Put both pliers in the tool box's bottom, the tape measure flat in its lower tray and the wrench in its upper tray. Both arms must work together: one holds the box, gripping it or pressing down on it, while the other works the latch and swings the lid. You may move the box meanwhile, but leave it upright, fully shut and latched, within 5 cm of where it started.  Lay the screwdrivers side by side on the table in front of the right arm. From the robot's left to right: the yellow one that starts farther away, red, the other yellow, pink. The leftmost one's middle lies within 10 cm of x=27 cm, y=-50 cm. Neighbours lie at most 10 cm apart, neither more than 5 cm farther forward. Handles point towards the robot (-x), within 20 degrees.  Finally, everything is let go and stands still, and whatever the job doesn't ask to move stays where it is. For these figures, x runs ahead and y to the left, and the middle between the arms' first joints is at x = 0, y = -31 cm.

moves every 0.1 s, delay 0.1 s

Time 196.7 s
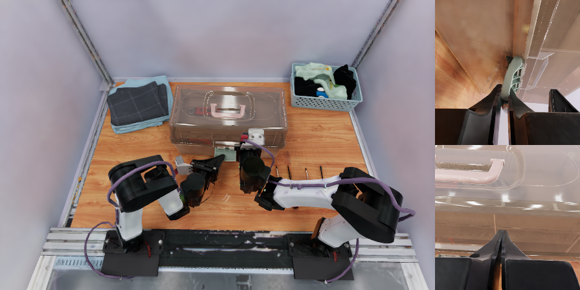C560 R523669352502502600600500498000 L503692345531513594504401513009

R504497502 L498497503
R502498502 L498497502
R501498502 L498497502
R501498501 L498497502
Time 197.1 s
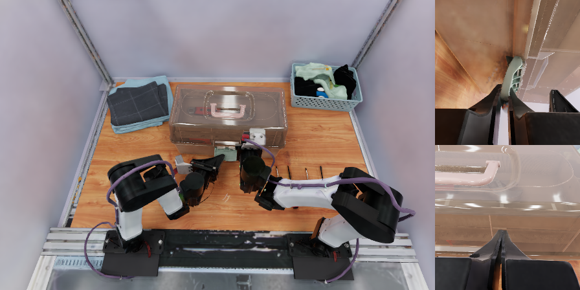C560 R524668352503502600600500497000 L503692345532514594504401513009

R501498501 L498498502
R501498501 L498497502
L498497502
L499497502
L499498502
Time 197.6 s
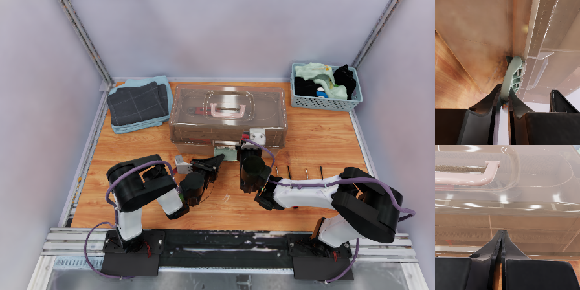C560 R524668352503502600600500497000 L503692345532514594505401513009

L499498501
L499498501
L499498501
R498513495494493496500 L499498501501498500540
R495526489489486490500 L499498502501498500540
R498520486485483491500 L500497501500499497540
R499515483482483493500 L507492498499502492515
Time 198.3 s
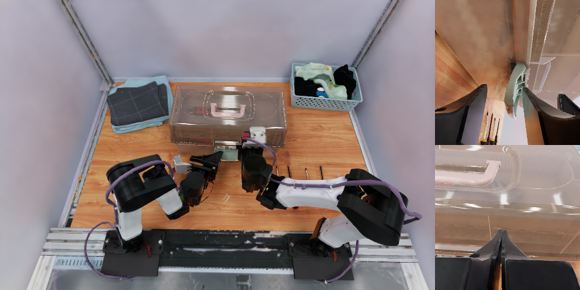C560 R525668352498505600600497502000 L500694346526515595513402512049

R503516478477484494500 L509492497499504490511
R502520475473485494500 L509492497499504490505
R501518477470487493500 L508489496501501491500
R502517479468489493500 L505487496502497492500
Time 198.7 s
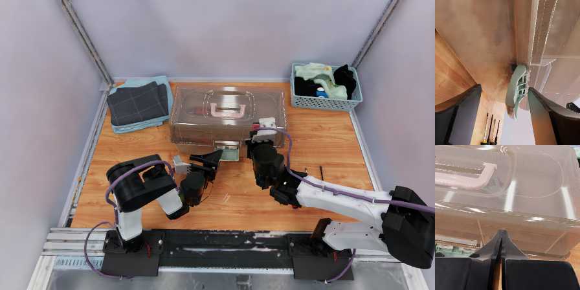C560 R529662350490518598599498510000 L500694346527515595510401513060

R503516478466491492500 L506486495504496494500
R505515476465491492500 L507485494504495495500
R508516473462491492500 L509484493505495495500
R510518471459491491500 L509484493505495495500
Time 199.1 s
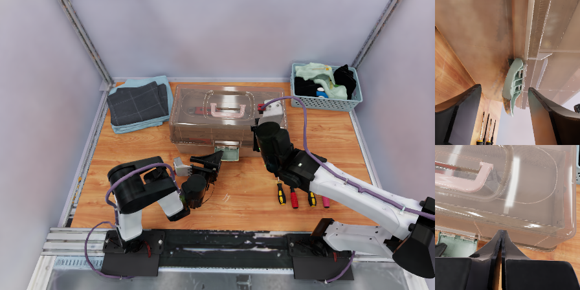C560 R533655350488540591599498514000 L501692344524513596508401511060

R504505488464492494500 L510485493505496496500
R497492504470493498500 L511488493504497496500
R495499518478495500500 L509491496503498498500
R494511526483497501500 L506495497
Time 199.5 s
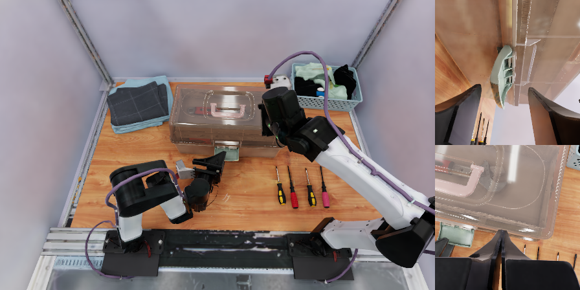C560 R536644356488557581599501514000 L504689342523509597505400508060

R494531520485497499500 L504498499
R493539516487496497500 L503499499
R489536505490495498500 L504499499
R487529497493495499500 L505499499
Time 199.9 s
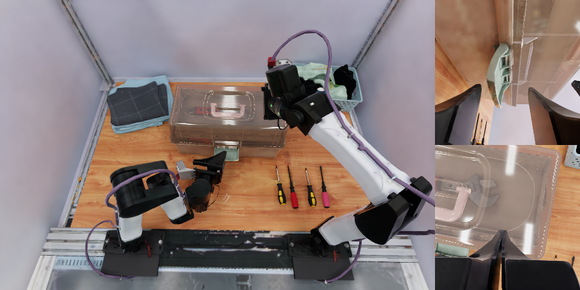C560 R539650365491564576599501511000 L504688342521508597504400508060

R485527492495495500500 L505499499
R485531489495495500500 L503501499
R486533487494495499500 L501503499
R488530485494495500500 L500503500
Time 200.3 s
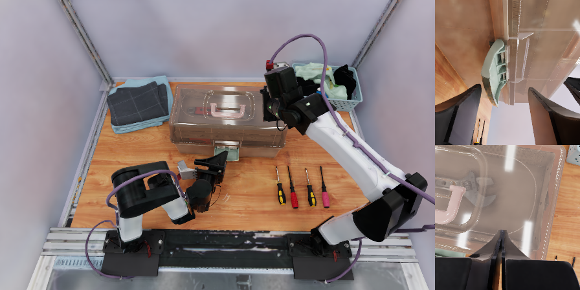C560 R539655364491566574599500511000 L505688342522507597504400506060

R487520487496495501500
R487516488497495501500
R487513490497496501500
R486513490497496501500
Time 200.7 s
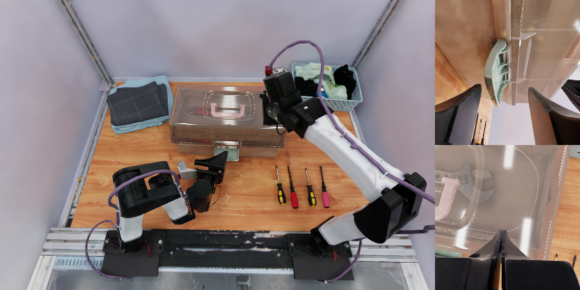C560 R540656364491566574599500512000 L505688342521507597505400506060

R487514490496496501500
R487514490496496501500
R488513490497496501500
R490509492497497501500
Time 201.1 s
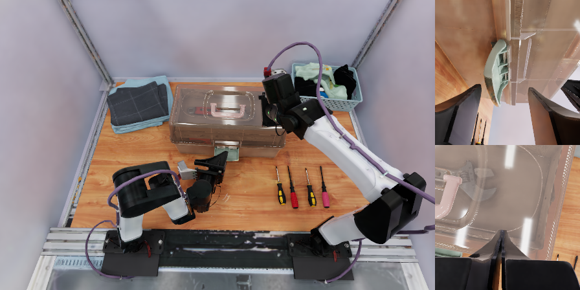C560 R538657363489567574599501514000 L505688342521507597505400506060

R494509494497498500500
R498509496496499499500
R500509497496500499500
R501509497497500499500
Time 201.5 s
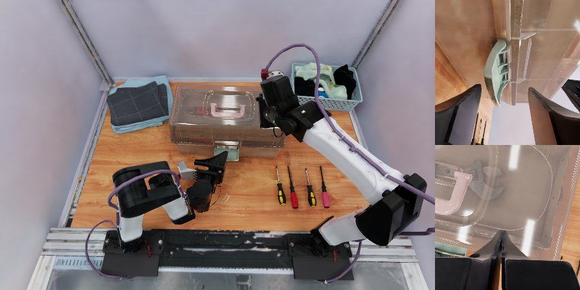C560 R536657362487566574599502515000 L505688342521507597505400506060

R501509497497500499500
R501509497497500498500
R501508497497500499500
R501508497497500499500
R501508497497500499500
R501508497497500499500
R501508497497500498500
R501508497497500498500
R501508497497500498500
R501508498497500498500
R501508498497500498500
R501508497497500498500
R501508496497500498500 L499501499499500502500
R501509495 L498501499497500505500
R501510494497500498500 L499493498498500505500
R500511492497500498500 L500482498
R500511492497500498500 L501471499500501498500
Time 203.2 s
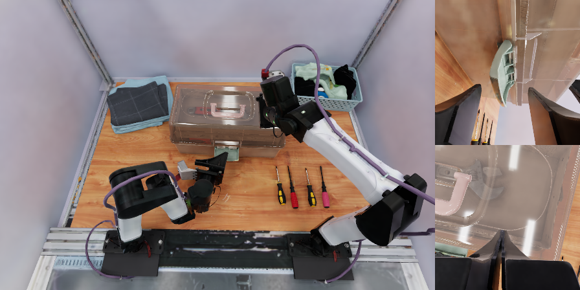C560 R536657362488565575599502515000 L505688342521510597509401509060

R500511492496499498500 L502469500501501497500
R500511492496499498500 L501474502501500497500
R500511492495499498500 L501475505502500496500
R500511492495499498500 L500482505501500497500
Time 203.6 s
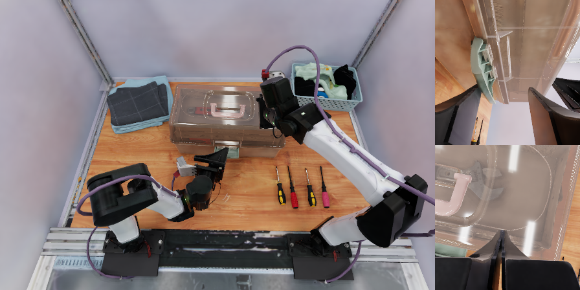C560 R536657362488565575599502514000 L506681342522509597507401508060

R500511492495499498500 L499486504501500497500
R500511492495498498500 L499488503
R500511492495498498500 L498489503501499497500
R500511492495498498500 L498489503501499497500
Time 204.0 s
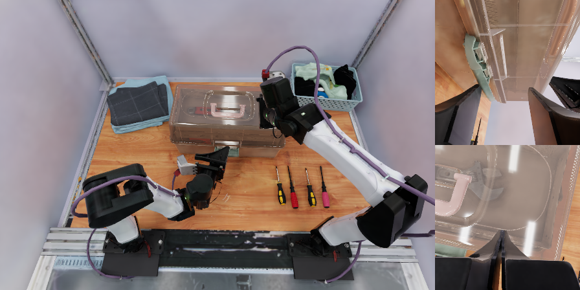C560 R536657362488565575599502514000 L506680342523509597507401508060

R500511492495498498500 L498489503501499497500
R500511492495498498500 L498490503501499497500
R500511492495498498500 L499492502501499497500
R500511492495498498500 L499496501
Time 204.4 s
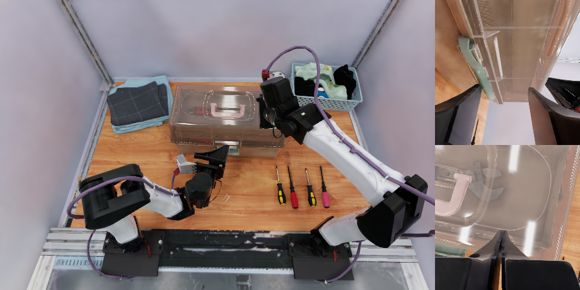C560 R536657362488565575599502514000 L506678343522508597506400507060

R500511492495498498500
R500511492495498498500
R500511492495498498500
R500512492495498498500
R500511492495498498500 L501498503500501499500
R500511492495498498500 L503497506500502500500
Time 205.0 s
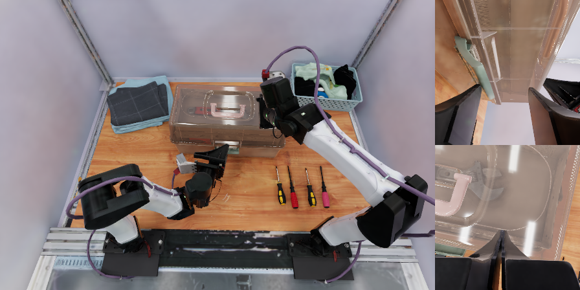C560 R536657362488564576599502514000 L506677343522508597505400507060

R500511492495498498500 L503495509
R500511492495498498500 L503494511501501500500
R500511492495498498500 L503497510
R500511492495498498500 L503501509
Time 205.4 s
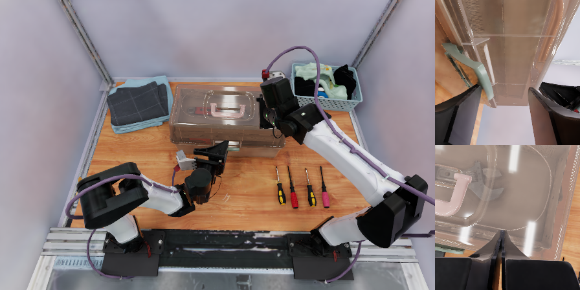C560 R536657362488564576599502514000 L506676346522507597503400507060

R500512492495498498500 L503502511
R500511492495498498500 L503502513
R500511492495498498500 L502503514
R500511492495498497500 L502505513500499503500
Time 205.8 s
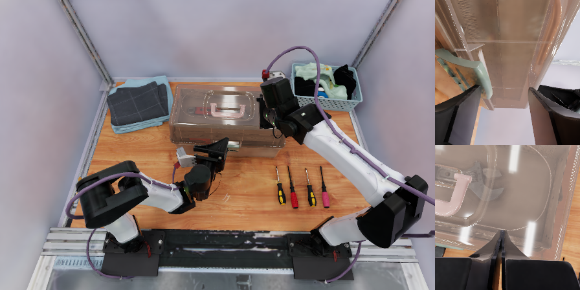C560 R536657362488564576599502514000 L506674349523507597501400506060

R500511492495498497500 L502508508499500503500
R500511492495498497500 L503508504499500503500
R500511492495498497500 L503508504499500503500
R500511492495498497500 L502508504499500503500
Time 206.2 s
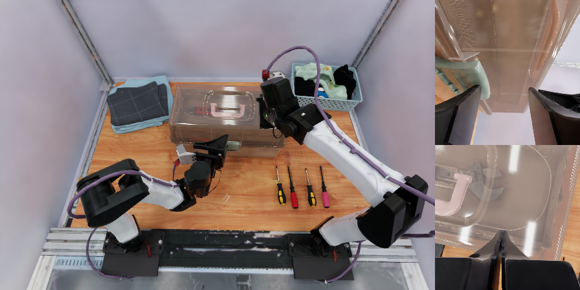C560 R536657362488564576599502514000 L506674350522506597501400506060

R500512492495498497500 L502508504499500503500
R500511492495498497500 L502508504499500503500
R500511492495498498500 L502508503499500503500
R500511492495498497500 L501507503500499503500
R500511492495498497500 L500506503500499503500
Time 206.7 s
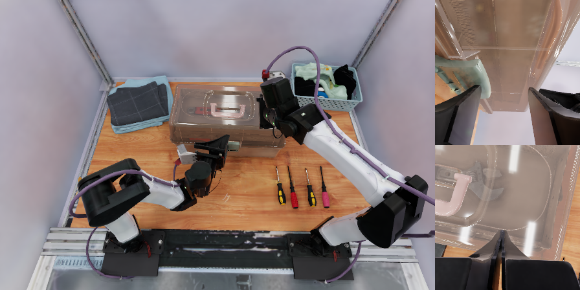C560 R536657362488564576599502514000 L507675350524507597502400507060

R501512492495498497500 L498505503
R501511492495498497500 L496501502
R501511492495498497500 L496500502
R501511492495498497500 L496500502
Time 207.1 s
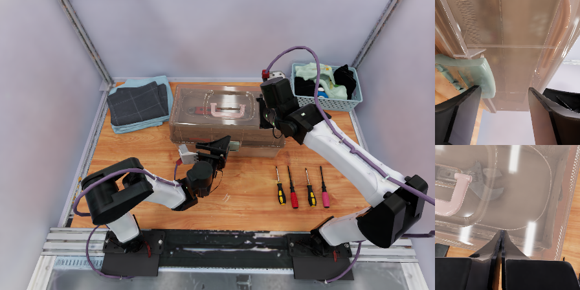C560 R536657362488564576599502514000 L507676350524508597504400507060

R501511492495498497500 L496500502
R501511492495498497500 L496500502
R501511492495498497500 L496500502
R501511492495498497500 L496500502
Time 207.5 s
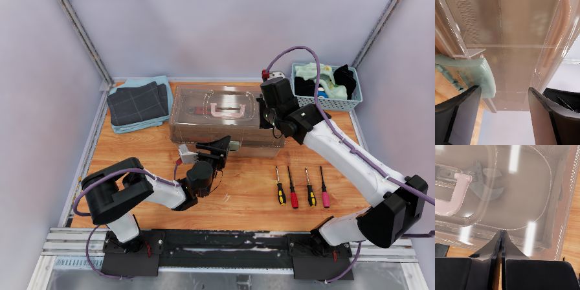C560 R536657362488564576599502514000 L508676350524508597504400507060

R501511492495498497500 L496500502
R501511492495498497500 L496500502
R501511492495498497500 L496500502
R503509489492498496500 L492499498500496499500
R506507486490498495500 L488498494501493498500
R505495489491499495514 L485500483501493498500
R506484492492500496505 L483502473501493498500
R506475486494501497516 L486506462500497499500
R509468483498503498508 L492507455499502500500
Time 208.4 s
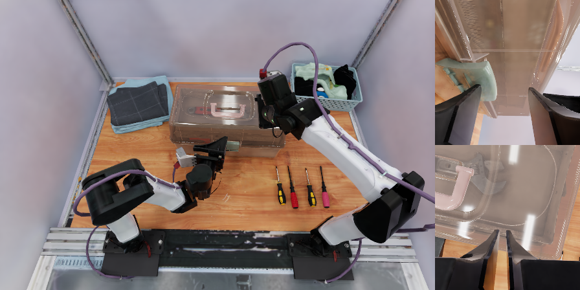C560 R536657360490572569599500515005 L504678347517507598505400507060

R505460476503502500535 L497502458500505498500
R501452474508501502525 L498500465500505498500
R500448481512501504528 L498501476500504497500
R502443491516502507511 L498501483499503498500
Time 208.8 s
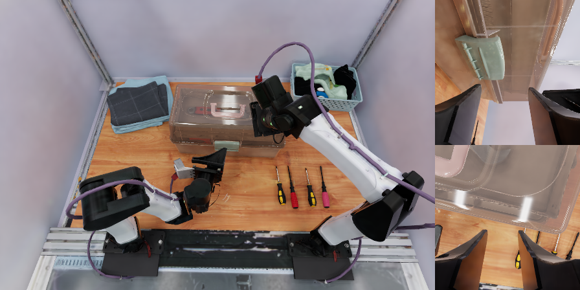C560 R535658348491580560598497519042 L504678338519507598506400506060

R504444504518504507508 L498500487499503498500
R505450512517505507500 L498501487499504498500
R504455515517505506500 L499502487499504498500
R504457516516505506500 L500502487499505499500
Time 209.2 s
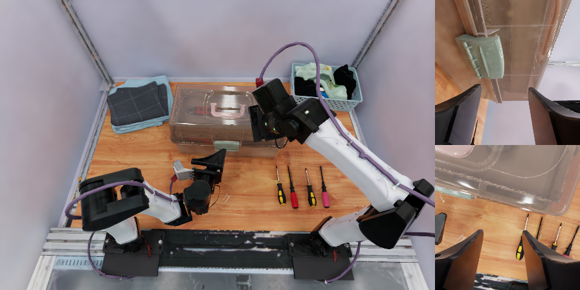C560 R535654345489579561598498519050 L503678338518507598506400506060

R504457516516505506500 L501501489499504498500
R503457516516504506500 L501499493499503498500
R503460515516504506500 L502501496
R502469512513503505500 L501503498
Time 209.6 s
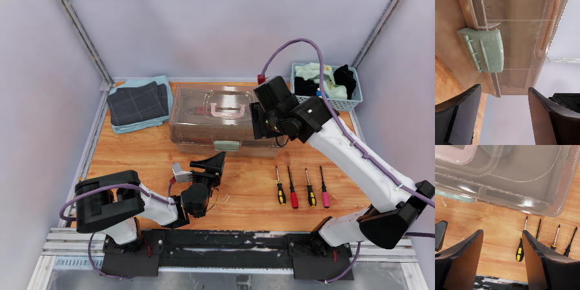C560 R535649347489574566598499517050 L503677335520506598503400506060

R501481509508502503500 L501505499
R499493507504501501500 L501505499
R498502505 L501504500
R499507503 L501503500
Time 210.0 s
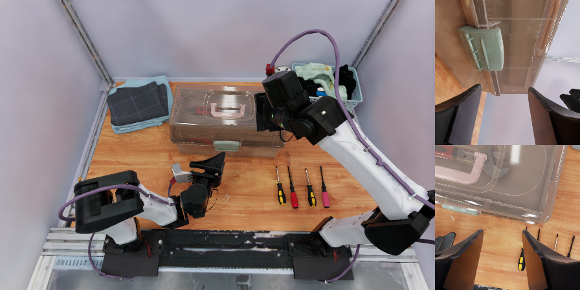C560 R536642349488567573599502515050 L503678335521507597503400506060

R499508501 L501502500
R499508500497499498500
R499508499497499498500
R500506498498499499500
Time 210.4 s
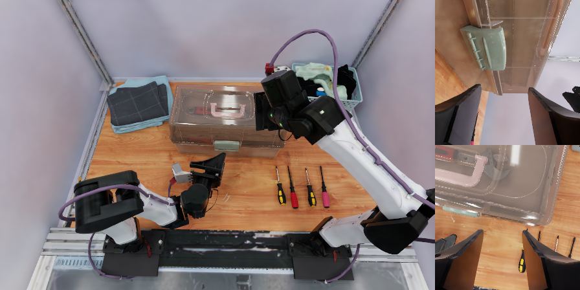C560 R535643350488567573599501515050 L503678335522507597504400507060

R500504497
R501502497
R501502497
R501502497
R500501497
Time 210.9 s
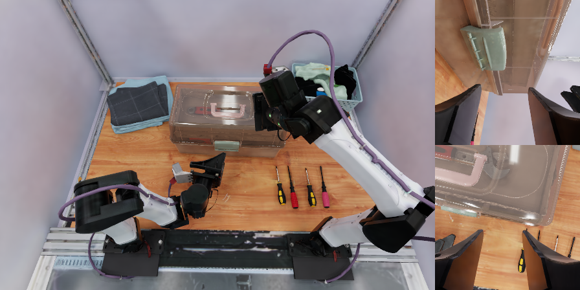C560 R535644350489568572599501515050 L503678335522507597504400507060

R500500497
R500498498
R500499498
hold
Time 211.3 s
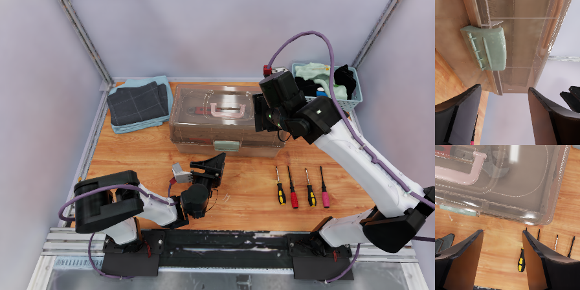C560 R535644349488568572599501515050 L503678335522507597504400507060

hold
hold
hold
hold
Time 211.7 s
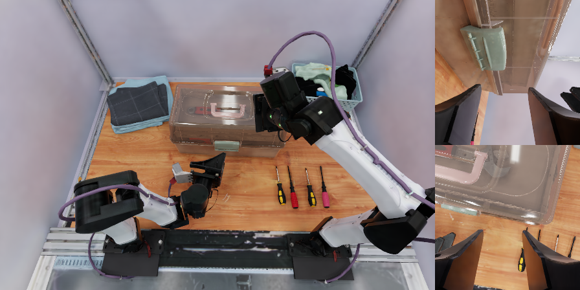C560 R535644349488568572599501516050 L503678335522507597504400507060

hold
hold
hold
hold
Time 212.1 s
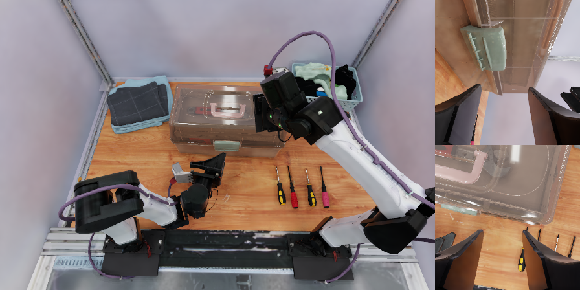C560 R535644349488568572599501516050 L503678335522507597504400507060

hold
hold
hold
hold
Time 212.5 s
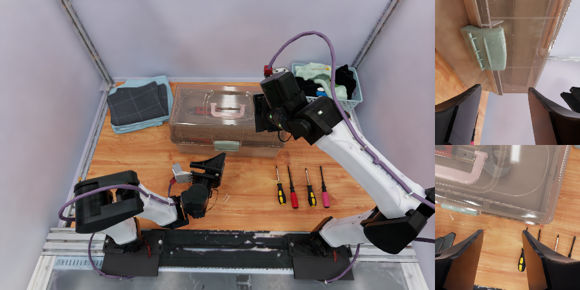C560 R535644349488568572599501516050 L503678335522508597504400507060

hold
hold
hold
hold
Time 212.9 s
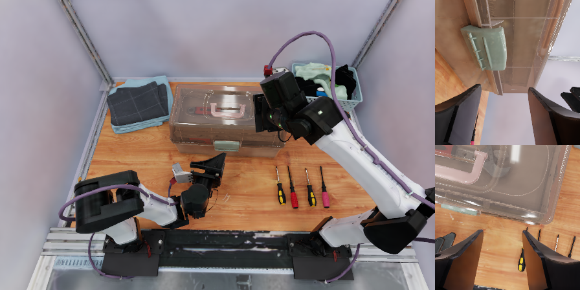C560 R535644349488568572599501516050 L503678335522508597504400507060

done
